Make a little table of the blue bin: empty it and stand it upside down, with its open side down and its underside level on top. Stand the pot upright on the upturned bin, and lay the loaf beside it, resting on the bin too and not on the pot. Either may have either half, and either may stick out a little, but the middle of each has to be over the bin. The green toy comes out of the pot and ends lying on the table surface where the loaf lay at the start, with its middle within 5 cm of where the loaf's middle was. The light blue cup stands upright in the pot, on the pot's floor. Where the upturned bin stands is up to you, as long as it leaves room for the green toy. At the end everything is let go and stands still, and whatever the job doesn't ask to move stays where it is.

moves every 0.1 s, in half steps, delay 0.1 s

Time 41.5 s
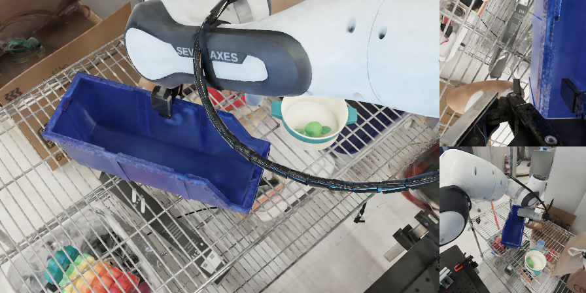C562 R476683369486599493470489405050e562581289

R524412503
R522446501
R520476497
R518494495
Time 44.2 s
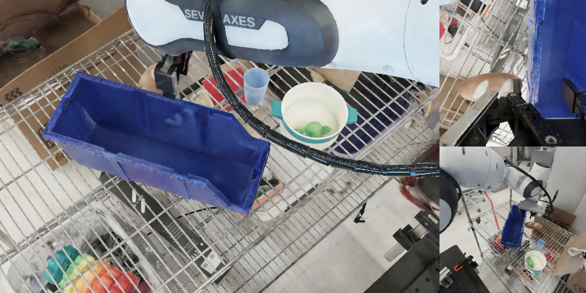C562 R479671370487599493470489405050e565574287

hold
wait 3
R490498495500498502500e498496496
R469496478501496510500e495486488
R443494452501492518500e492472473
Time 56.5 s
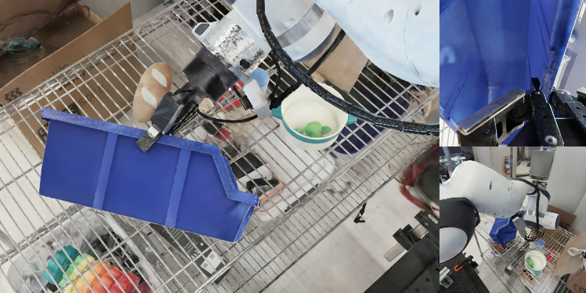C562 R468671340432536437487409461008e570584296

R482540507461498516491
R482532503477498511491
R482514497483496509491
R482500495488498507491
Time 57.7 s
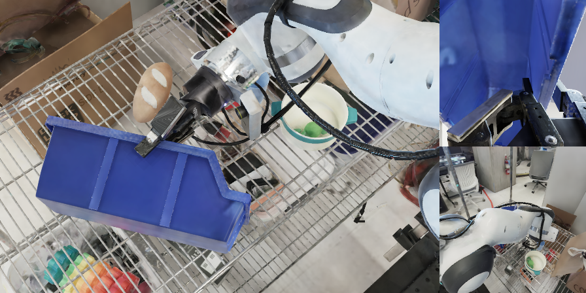C562 R466681342430519431494402479033e572611301

R498496494496498502506
R498494496
R500496498
R500498500
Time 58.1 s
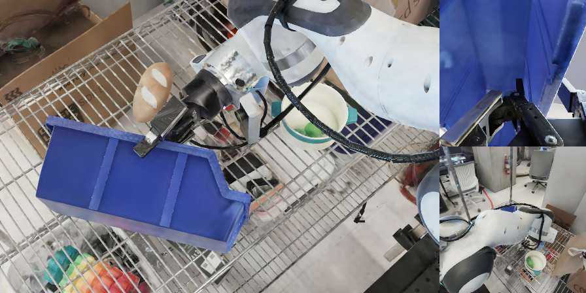C562 R465681341430517431496402481044e572612301

hold
hold
hold
hold
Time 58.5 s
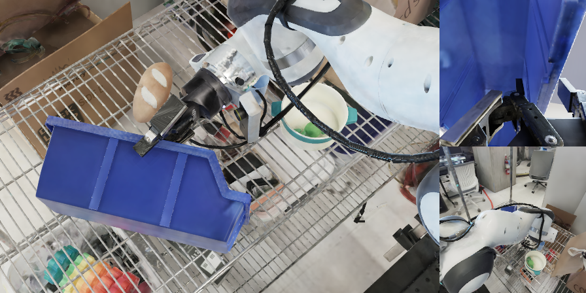C562 R465681341430517430495402481044e572612301

hold
hold
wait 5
R511492517500500500540
R522484535502500500540
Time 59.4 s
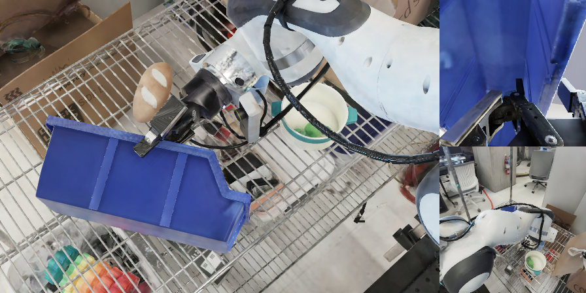C562 R465681341430517430495402481045e572612301

R550466559514500497540
R575450581527500492532
R575452551539498486522
R571454514545494485512
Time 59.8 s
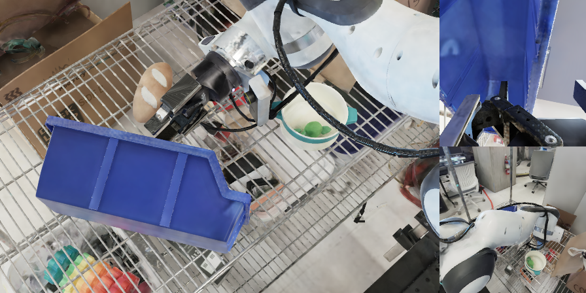C562 R471678349430523432493404475080e574610302

R566460468559492480500
R553474449553492481500
R567478420566492474500
R567490420551494479500
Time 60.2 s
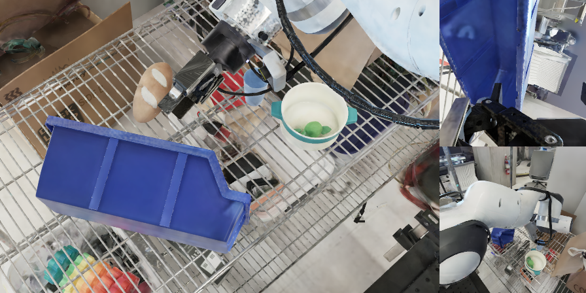C562 R475671353434543439487413452088e573590299

R588488405564492474500
R609496384576492471500
R622498369590488465500
R638506338597486462500
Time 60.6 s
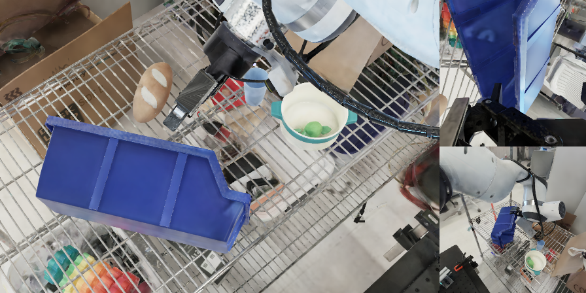C562 R479668349440567457479435427088e570565284

R662534304595486456500
R683568289589486455500
R695584289583484453500e579388347
R681578319567484458500
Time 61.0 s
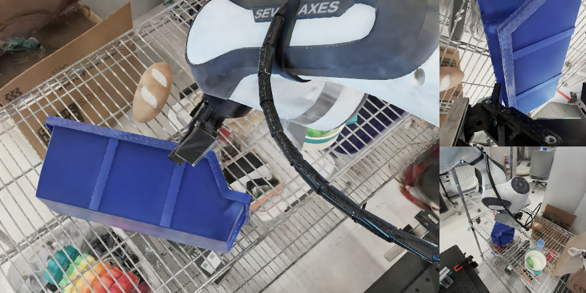C562 R486665335451587495471478407088e574543261

R647548363552482467500
R593508424535482482500
R558488463521484491500
R537480484512484495500
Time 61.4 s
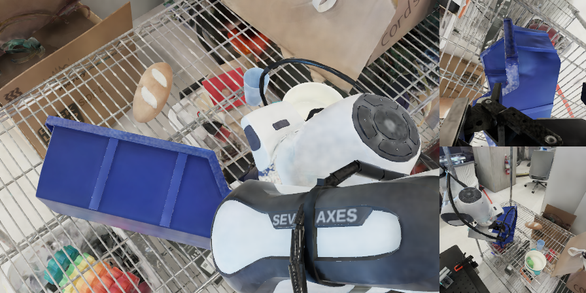C562 R503675316465593515471504404088e578537249

R529480490510486497500
R525484489510486497500
R523488485508486496500
R519490483506488496500
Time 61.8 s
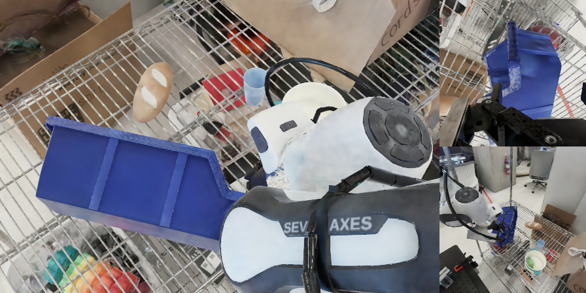C562 R505674316465592516473506404088e579536248

R513492487504492498500
R508496493
R504498498
R500502502
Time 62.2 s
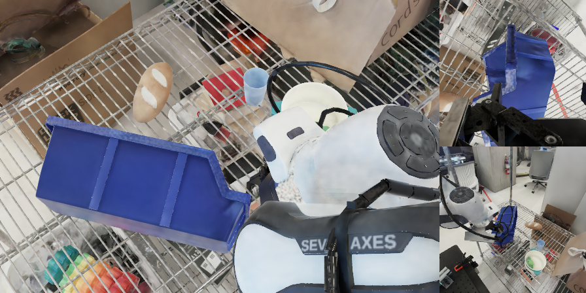C562 R507673314466592517477509403088e582534247

R498504504
R496504504
R496504504
R496504504
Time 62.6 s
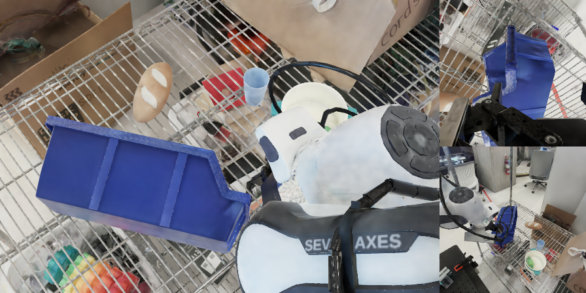C562 R507672314466592517477509403088e582534247

R496504504
R496504504
R496504504
R496504504
R496504504
R496504502
R496504502
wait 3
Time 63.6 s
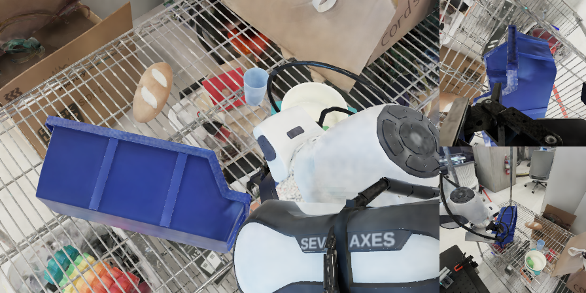C562 R507673315466592517477509403088e582534248

hold
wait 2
R498512502
R494526504
R490540507
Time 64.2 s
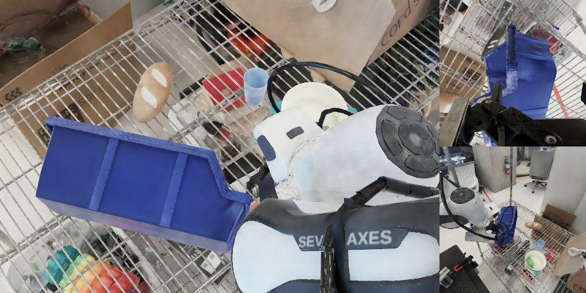C562 R507674314465592517476509403088e581535248

R487550515
R485554519
R485554521
R483552521
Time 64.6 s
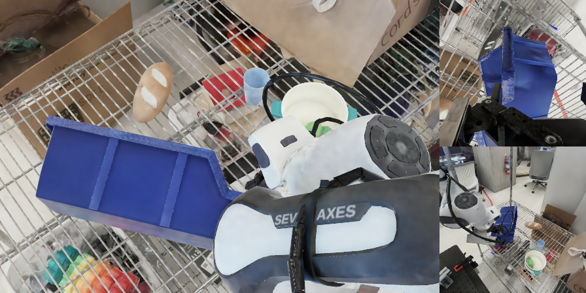C562 R505681315465592515476507403088e576538252

R481550521
R481548521
R500500500500500500500
R500500500
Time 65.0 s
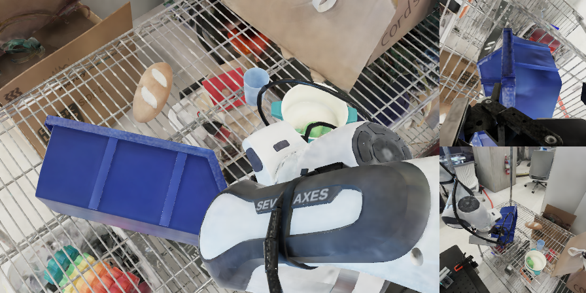C562 R503684315465592516476507403088e573540254

R504490498
R504488498
R504488498
R504486500502500500473
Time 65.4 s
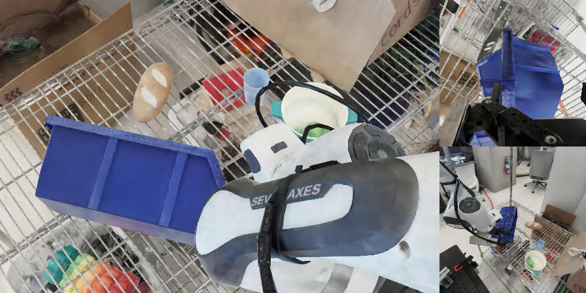C562 R503685316465592515476507403088e572541255

R504486504502500498473
R502484506504500498476
R502482508504500498487
R502484504
